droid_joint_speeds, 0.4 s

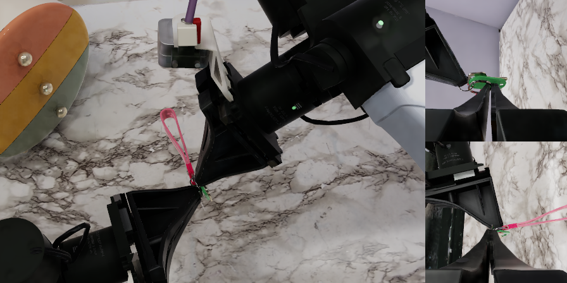R joints 28 119 129 -79 -59 -40, 312 2 274, -23 85 -48, 92 3 -39, 2. L joints -33 76 38 30 43 73, 290 18 231, 24 -96 -10, -39 -1 -92, 5. Camera 142 0 754, 38 -2 -92, -10 -99 -2

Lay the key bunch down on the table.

[-0.02, 0.12, 0.18, -0.17, -0.06, -0.02, 1.00, 0.01, 0.02, -0.03, 0.01, 0.01, 0.55, 1.00]
